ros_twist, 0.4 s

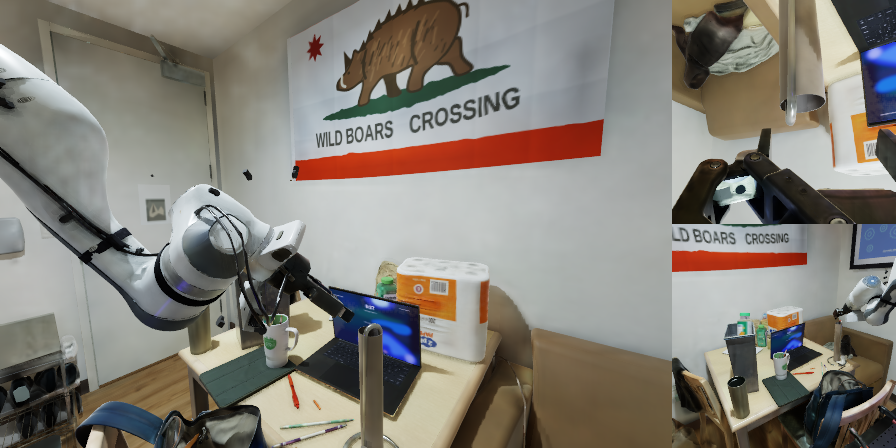R 603 -284 350, 67 -34 -66, 45 89 0, 78. Camera 211 -619 582, 75 66 -12, 66 -75 -2

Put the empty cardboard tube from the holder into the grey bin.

twist: {linear: {x: 0.001, y: -0.021, z: -0.001}, angular: {x: 0.01, y: 0.00, z: 0.00}}
gripper: {position: 0.077}
